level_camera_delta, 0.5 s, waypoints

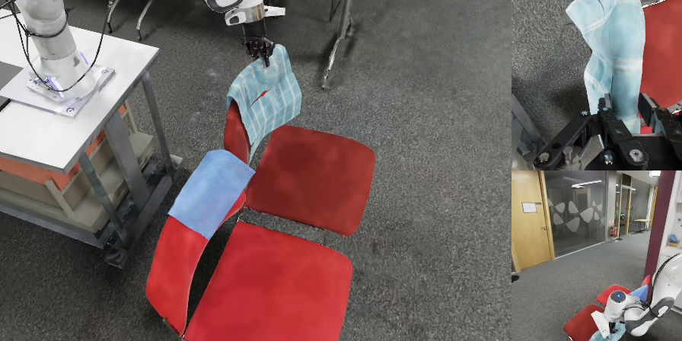R 25 935 1167, 20 96 -21, 75 -29 -59, 37. Camera 1705, 0 80 60, 100 0 0

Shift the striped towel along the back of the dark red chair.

R510497510503502498463
